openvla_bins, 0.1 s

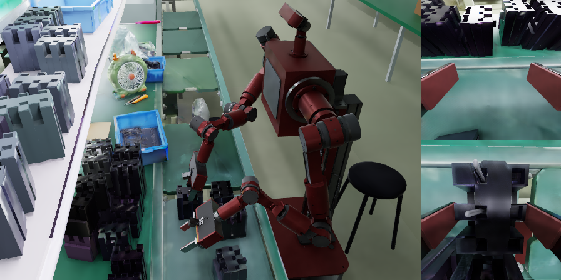R -83 210 1553, -31 80 51, -11 -56 82, 83. L -89 346 1314, -77 56 29, -9 -55 83, 91. Camera 1171, 0 -83 -56

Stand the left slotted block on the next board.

128 128 128 128 128 128 255 128 128 128 128 128 128 253
